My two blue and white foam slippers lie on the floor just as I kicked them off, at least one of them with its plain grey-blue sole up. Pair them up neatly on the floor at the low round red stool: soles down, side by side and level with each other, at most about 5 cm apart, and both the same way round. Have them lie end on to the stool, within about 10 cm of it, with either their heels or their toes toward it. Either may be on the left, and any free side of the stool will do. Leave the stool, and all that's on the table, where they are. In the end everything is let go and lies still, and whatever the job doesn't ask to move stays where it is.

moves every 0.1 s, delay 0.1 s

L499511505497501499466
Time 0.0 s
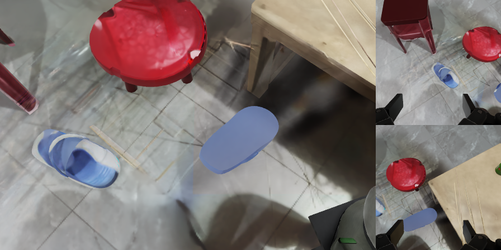C568 R557613361483588544594502533088e591566215 L388616301486589542595500532088e451564168

L497522511494503499466
L495538520489505498470
L494544525488506498480
L493554528486507498491
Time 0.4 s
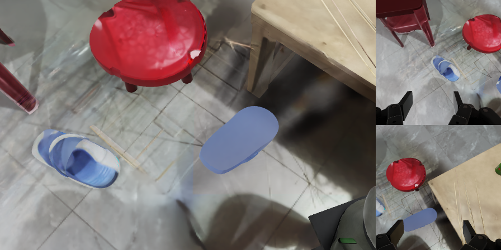C568 R557613361483588544594502533088e591566215 L387628306490594533596501527059e446555178

L492558529486507498500
L492562530486507498500
L492561531487508498500
L493561530488508498500
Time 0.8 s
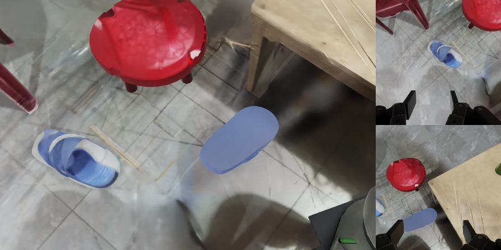C568 R557613361483588544594502533088e591566215 L385657319496599511599502514055e430541213

L493561529489508499500
L493562529491508499500
L493563529492508499500
L492563529493508499500
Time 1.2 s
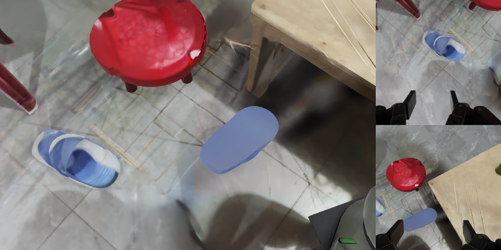C568 R557613361483588544594502533088e591566215 L382683329499600496600502502055e419544246

L493563529493508500500
L494564528494508500500
L493564527495508500500
L492564526496508500500
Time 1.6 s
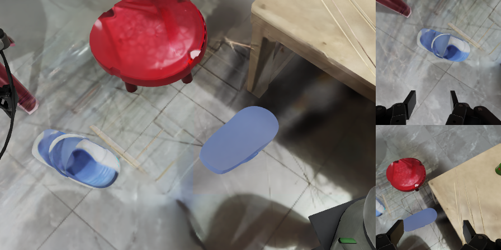C568 R557613361483588544594502533088e591566215 L381707339498599488600501492055e412557270

L493564526497508500500
L495566526497508500500
L494566525498509500500
L494567522498509500500
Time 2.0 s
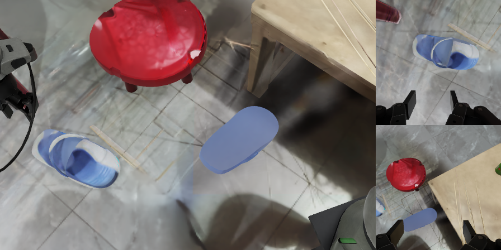C568 R557613361483588544594502533088e591566215 L378735348497599484598500479055e406579288

L494567520499508501500
L495560514499507501500
L495552510499507501500
L495537504498505501500
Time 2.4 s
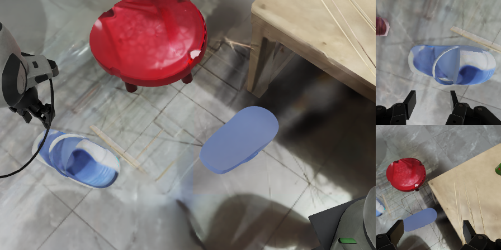C568 R557613361483588544594502533088e591566215 L377761354494598482595500468055e404603298

L496530502499504501500
L498515500
L499504501
L498497501
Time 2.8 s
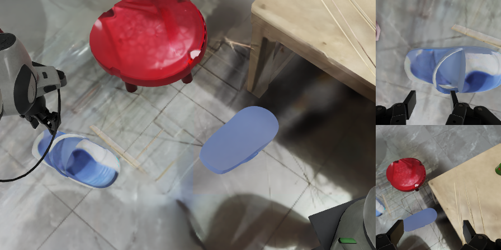C568 R557613361483588544594502533088e591566215 L376772355493598482593500464055e404614300

hold
hold
hold
hold
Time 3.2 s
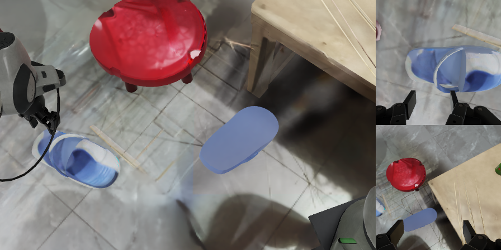C568 R557613361483588544594502533088e591566215 L376771355493598481593500464055e403615300

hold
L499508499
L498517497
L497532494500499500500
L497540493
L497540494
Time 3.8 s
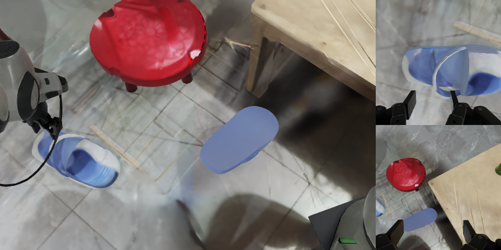C568 R557613361483588544594502533088e591566215 L375780352493598481593500464055e403620300

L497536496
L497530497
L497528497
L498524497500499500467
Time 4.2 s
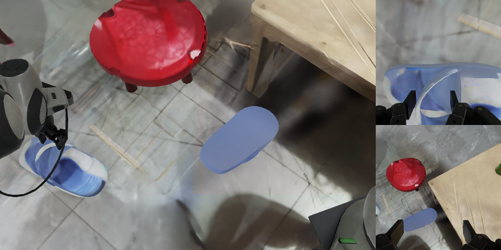C568 R557613361483588544594502533088e591566215 L374795350493598481593500464055e402635298

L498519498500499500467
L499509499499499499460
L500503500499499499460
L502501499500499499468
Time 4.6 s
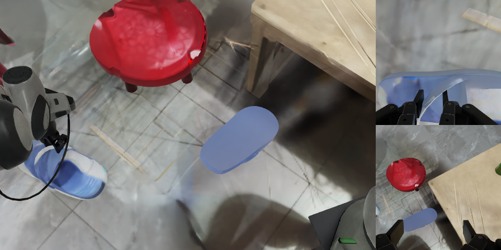C568 R557613361483588544594502533088e591566215 L373800349492598481594500465026e402641297

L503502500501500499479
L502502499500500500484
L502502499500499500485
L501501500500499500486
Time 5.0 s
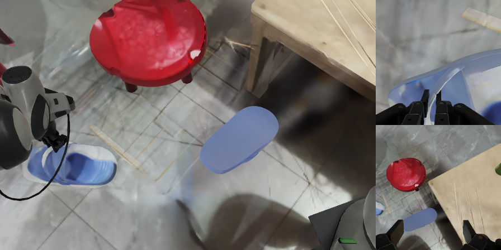C568 R557613361483588544594502533088e591566215 L373800349493598481594500465014e402641297

L501501500500500500486
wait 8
L502494499501494500490
L504489499501488501490
L514479494501481501490
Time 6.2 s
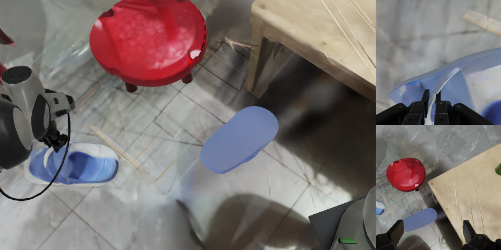C568 R557613361483588544594502533088e591566215 L374799349494598481596500471013e403639297

L521473492500475500488
L530469487500470500490
L534469484499468500491
L538477481499467500491
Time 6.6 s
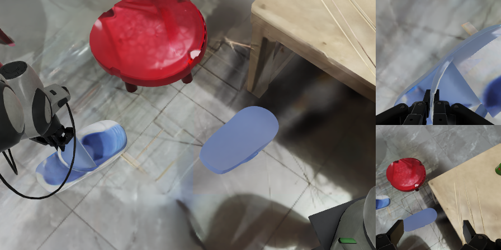C568 R557613361483588544594502533088e591566215 L384790345501598480599501511009e405627300

L539483482500466499491
L538493482501466499491
L538498482501466500492
L536503488500470500492
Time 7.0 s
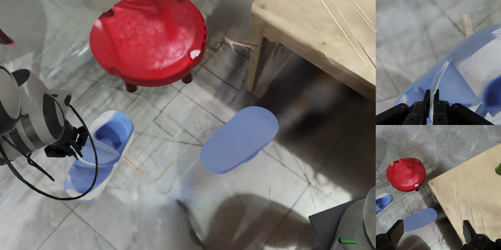C568 R557613361483588544594502533088e591566215 L400785338512598483581500559008e408618301

L533506493501474500492
L523507499501481499492
L515507500501488500492
L506503501500494500492
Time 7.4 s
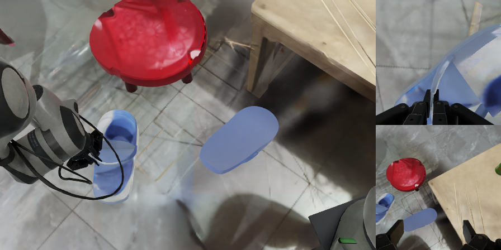C568 R557613361483588544594502533088e591566215 L413789334517598489555500584008e411619302

L502499502
L500497501
L499497501
L499497501
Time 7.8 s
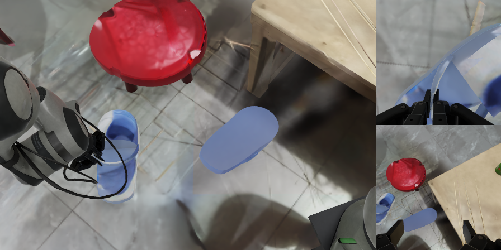C568 R557613361483588544594502533088e591566215 L413789335517598490553500585008e411619302

L499498500
hold
hold
hold
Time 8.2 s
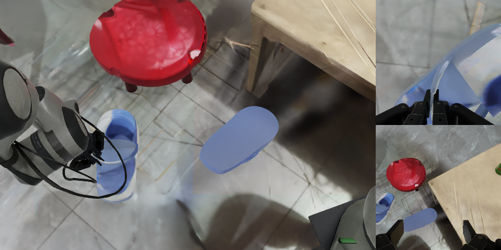C568 R557613361483588544594502533088e591566215 L413788335517598489553500585007e411619302

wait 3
L498500503501505499493
L495501506501510499493
L492502510501515500493
L490503512501519500493
L492504514501519500493
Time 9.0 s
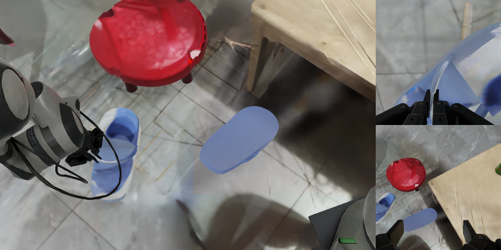C568 R557613361483588544594502533088e591566215 L410789338515598488571498571007e410620302

L492505514501519500493
L491507514502519500493
L492508514502519500493
L494512514501518500493
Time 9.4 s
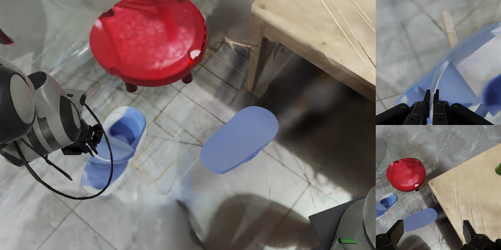C568 R557613361483588544594502533088e591566215 L407790344512598486588496548007e411624302

L494514515501517500493
L497517510501511500493
L499517505500506500493
L500510502
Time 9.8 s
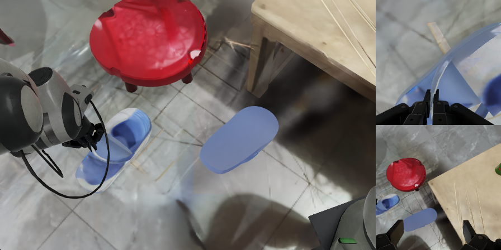C568 R557613361483588544594502533088e591566215 L405796347510598485595495531007e411630301

L499503503
hold
hold
hold
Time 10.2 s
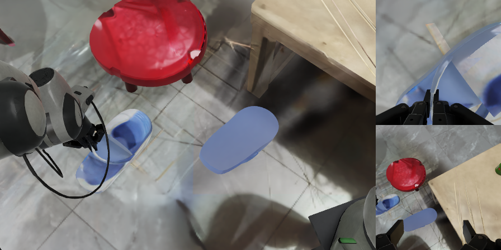C568 R557613361483588544594502533088e591566215 L405797348510598485595495531007e411632301

hold
L501501500500499500537
L501500500500499500537
L500492501501499501534
L499485503501499501525
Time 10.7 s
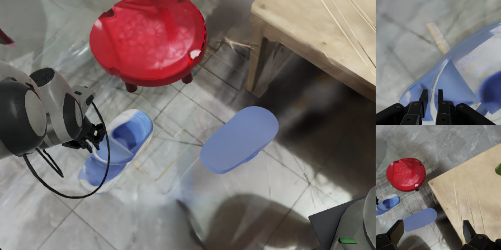C568 R557613361483588544594502533088e591566215 L405796348509599486595496532028e411630301

L497469504500499501515
L496460504500500500506
L495449504
L496444504
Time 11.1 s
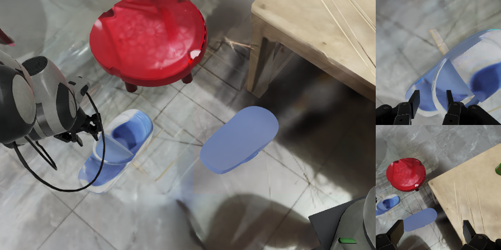C568 R557613361483588544594502533088e591566215 L404784351508599486595496532044e411620302

L496449504
L497457504
L498473502
L499481501
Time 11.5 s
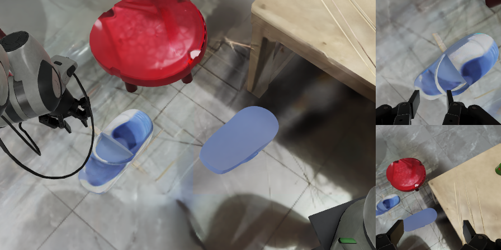C568 R557613361483588544594502533088e591566215 L402763353508599486595496532044e411602300

L499491499
L500497499
hold
hold
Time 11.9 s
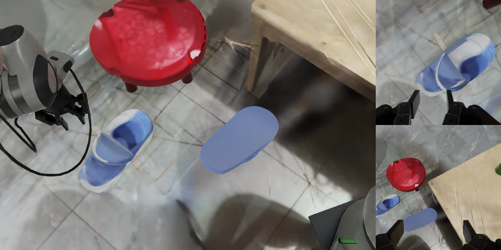C568 R557613361483588544594502533088e591566215 L402760353508599486595496532044e411599299

hold
hold
L506500498497494499540
L512500494495487499540
L520498491492481498540
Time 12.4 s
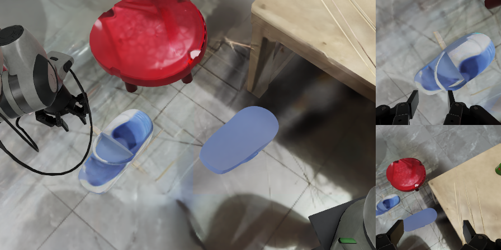C568 R557613361483588544594502533088e591566215 L404760352511598483591497541057e412599299

L524497490491478498531
L528495487488473497521
L531494486486469497512
L533495485485468496500
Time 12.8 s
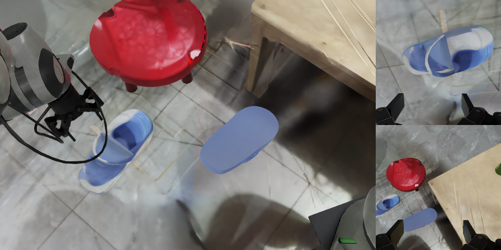C568 R557613361483588544594502533088e591566215 L416759346523594474568504573088e414599300

L533495486486469496500
L533497487485469496500
L533497487485469495500
L533497489484469494500
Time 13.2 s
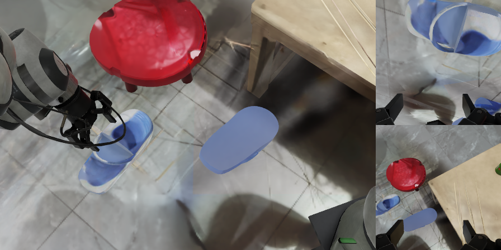C568 R557613361483588544594502533088e591566215 L428757341539587469534518592088e414599300

L532497489484469494500
L532498489483470494500
L532499490483470495500
L532500491483470494500
